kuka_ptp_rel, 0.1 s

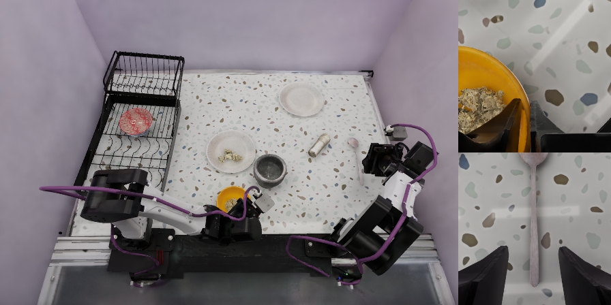R joints -42 64 33 -15 -33 -28, 264 -430 99, 79 2 -61, 1 -100 -1, 43. L joints -92 89 39 -3 -41 -29, 87 -20 45, 64 -47 -61, -69 -70 -17, 9. Camera -195 32 942, 49 1 -87, 4 -100 1

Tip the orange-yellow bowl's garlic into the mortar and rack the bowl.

R: GRIP(43.1)
L: PTP_REL {A1 0.02, A2 -0.79, A3 0.50, A4 -1.30, A5 -0.05, A6 -0.01}
L: GRIP(0.0)
